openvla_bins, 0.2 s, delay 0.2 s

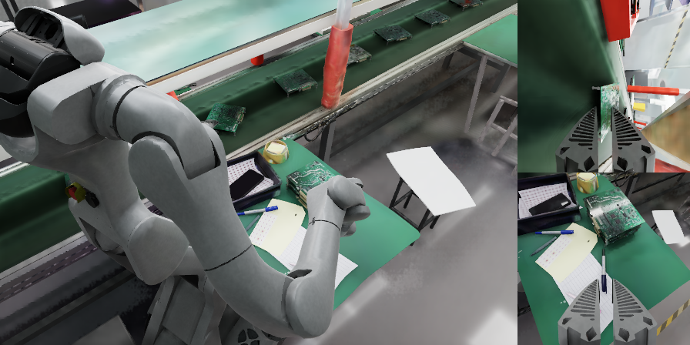R 200 188 1141, 1 39 92, 99 -14 4, 29. L -176 -183 1569, 25 -32 91, 10 -93 -35, 30. Camera 1046, 0 -69 -73

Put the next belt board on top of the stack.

128 128 128 128 128 128 63 129 125 133 128 128 128 69
